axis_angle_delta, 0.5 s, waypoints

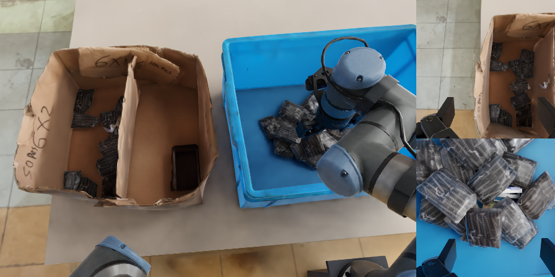R 398 -283 130, 1 -19 -98, 12 -97 19, 88. L 371 417 425, 48 2 -88, 0 -100 -2, 88. Camera 117 77 836, 38 -7 -92, -8 -100 4

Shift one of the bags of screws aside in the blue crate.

right position: -0.9 1.2 -1.7; rotation: -0.74 -0.37 0.57 3.5
